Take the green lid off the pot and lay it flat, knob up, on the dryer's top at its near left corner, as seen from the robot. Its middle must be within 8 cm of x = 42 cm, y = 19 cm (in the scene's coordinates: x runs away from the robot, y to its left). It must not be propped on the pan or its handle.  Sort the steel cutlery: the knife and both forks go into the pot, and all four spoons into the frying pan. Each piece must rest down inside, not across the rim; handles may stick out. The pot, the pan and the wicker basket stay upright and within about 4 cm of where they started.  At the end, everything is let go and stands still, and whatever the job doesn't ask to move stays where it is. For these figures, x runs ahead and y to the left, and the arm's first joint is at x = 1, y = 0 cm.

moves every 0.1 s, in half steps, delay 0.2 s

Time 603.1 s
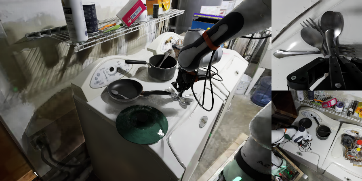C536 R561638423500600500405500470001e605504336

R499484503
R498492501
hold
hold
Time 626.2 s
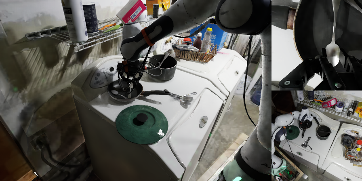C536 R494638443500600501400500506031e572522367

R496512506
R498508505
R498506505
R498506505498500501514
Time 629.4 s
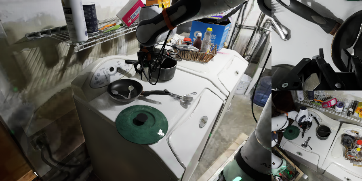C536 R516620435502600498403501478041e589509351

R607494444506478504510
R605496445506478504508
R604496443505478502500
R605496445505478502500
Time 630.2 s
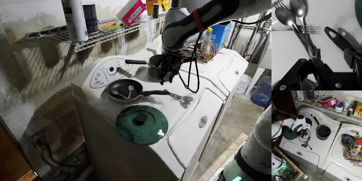C536 R543619422501600497410500456051e605504334

R602506449507478501500
R601512451509476500500
R596516455509476500500
R575514467510482498500
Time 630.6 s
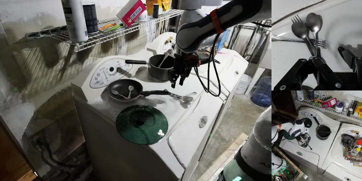C536 R556620416500600496416497446051e612504325

R554526478510488498500
R536534488510494498500
R530540493509496496500
R527540497509498496500
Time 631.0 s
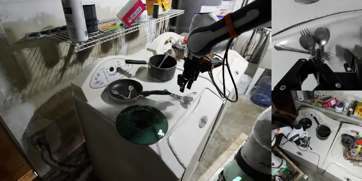C536 R563623412498600496420496441051e617505320

R527536501508498494500
R526532504508498494500
R524530505508498494500
R524530505507498495500
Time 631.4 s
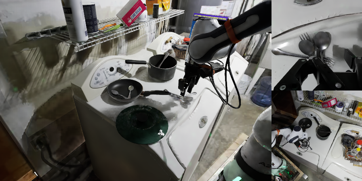C536 R564627410498600497420497440051e617505320

R524528505507498495500
R524526505507498495500
R522520506507498495500
R520514506507498495500
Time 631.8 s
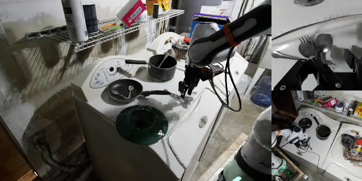C536 R565630410498600497420497440051e616505321

R520510506507498495500
R518508507507498495500
R518508507507498495500
R518508507507498495500
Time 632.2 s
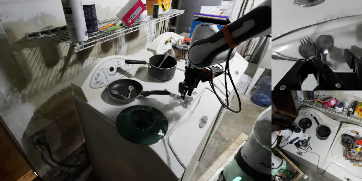C536 R565631410498600497420497440051e615505322

R517508504507498497500
R512506501
R504502498
hold
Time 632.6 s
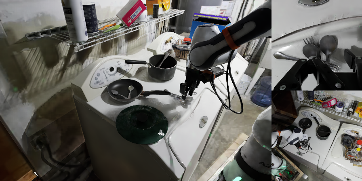C536 R567632411500600500421500439051e615505322

R497496499
R499494498
R499494498
R499496498
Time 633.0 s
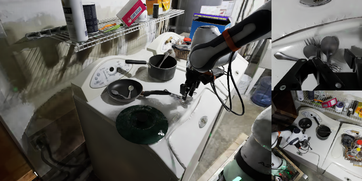C536 R567632411500600500421500439051e615505322

hold
hold
hold
hold
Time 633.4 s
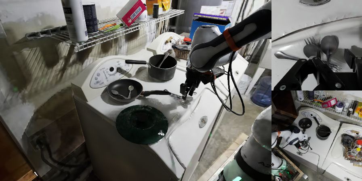C536 R567632411500600501421500439051e615505321

hold
hold
R517512479497500499494
R533526457497500499494
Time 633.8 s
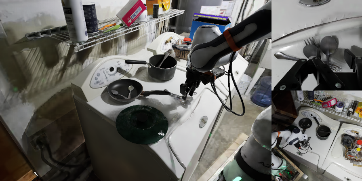C536 R567632411500600501420500439050e616505320

R535526456500500500495
R525532472
R509536490
R501540502
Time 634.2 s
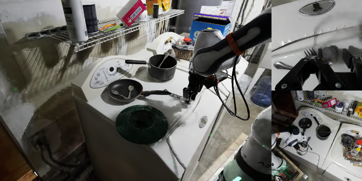C536 R571636406501600500420501440045e616505319

R498544510
R497540512
R498536514
R498526514
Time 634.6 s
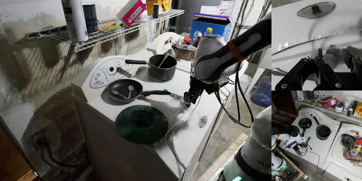C536 R571640405500600501420501439045e616505320

R499518512
R492510506497504499500
R485506500498508501500
R477506497498512501500
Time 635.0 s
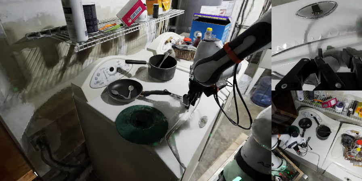C536 R571643405500600501420501440045e614504323

R473506492498512501500
R476506495498510501500
R481506497498506501500
R483506505
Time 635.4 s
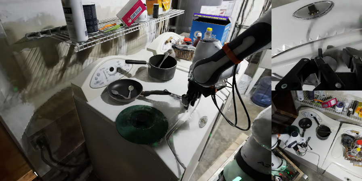C536 R569643404501600501417502444045e614504323

R484506514
R479506522
R474506531
R473508534
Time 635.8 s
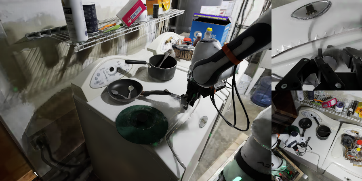C536 R569643404501600502417502445045e613504323

R474508531
R477510523
R479510518
R481508513
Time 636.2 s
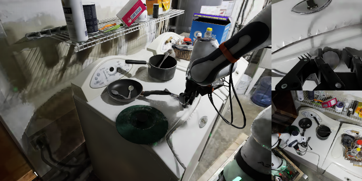C536 R568642407501600502416502445045e612504325

R481508511
R483506510
R483506510
R484506509496502502460
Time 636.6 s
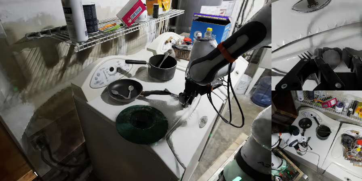C536 R567643408501600502417502445045e611504327

R490506507496500502460
R495504504498500501460
R500504500498500501463
R503504497498500501463
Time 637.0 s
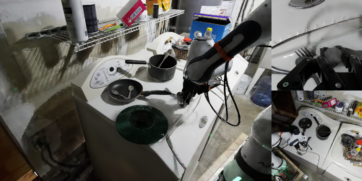C536 R565643409501600501416501446038e610504329

R505504496498500501463
R505504496
R505504496
R505504496
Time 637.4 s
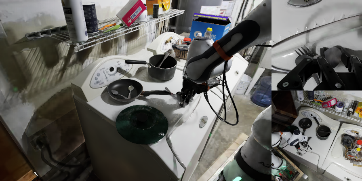C536 R565643410500600501416500446038e610504330

R505504496
R504496494
R504490494
R504474494
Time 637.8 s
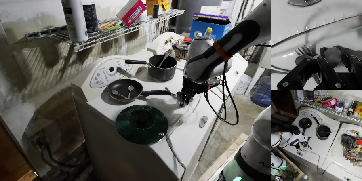C536 R565643410500600501416500446038e610504329

R504460494
R504460494
R502460499
R499464503
R499468503
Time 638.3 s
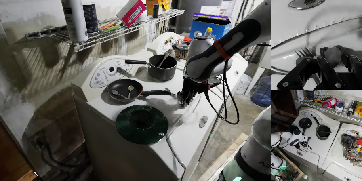C536 R566642409501600499416500446038e610504329

R499470503
R499470503
R499474503
R499480503
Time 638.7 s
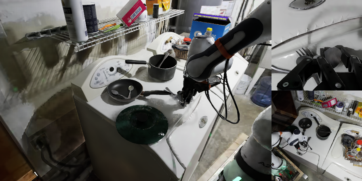C536 R565641409501600499416500446037e611504327

R500490500
hold
R502504499
R502506499
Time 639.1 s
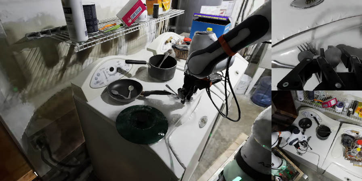C536 R565637409500600500416500446037e613504325

R502506499
R502506499
R502506499
R502506499
R500506500
R501504502
R499504503
hold
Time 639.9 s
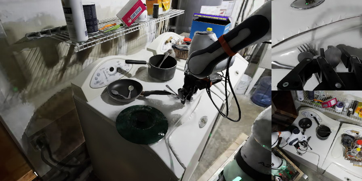C536 R565638409500600500416500446037e613504324

R500500504
R500500504
R500498504
R500498504
R498498505
R499500503
hold
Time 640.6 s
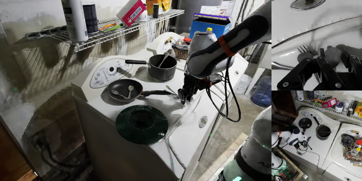C536 R565638409500600500416500446037e613504325

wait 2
R500466500
R498432501
R479396503
R461372502
R435392500500504500490
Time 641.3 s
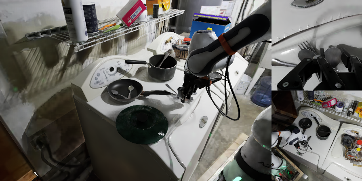C536 R564633410500600500416500445037e613504323

R416426498498506501490
R408458495496506500490
R404484496493508499490
R400498502493508499490
